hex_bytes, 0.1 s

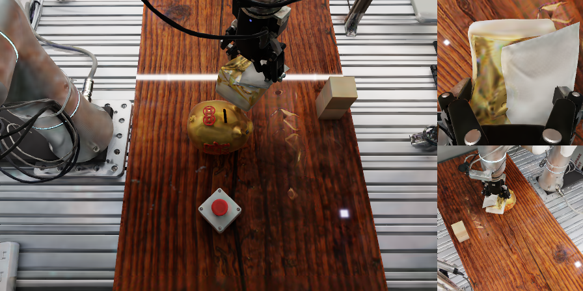R 62 529 379, 0 100 0, 79 0 -62, 80. Camera 725, -1 93 37, 100 1 0

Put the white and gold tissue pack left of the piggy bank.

87D6C283B80A7F27FD933
